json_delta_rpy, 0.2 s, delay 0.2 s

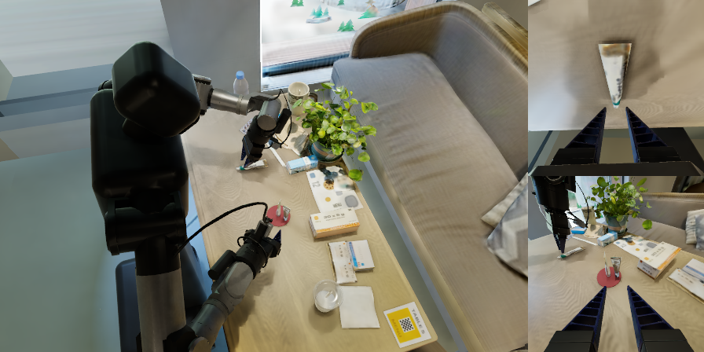R 309 -106 109, 64 65 -40, 71 -71 -2, 40. L 294 238 42, -33 0 -94, -1 -100 0, 39. Camera 121 -600 1214, 16 53 -83, 96 -29 0

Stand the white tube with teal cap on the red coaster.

{"right": {"grip": 0.39}, "left": {"position": {"x": -0.2, "y": 0.3, "z": -8.6}, "rotation": {"roll": 0.2, "pitch": -0.1, "yaw": -0.5}, "grip": 0.38}}
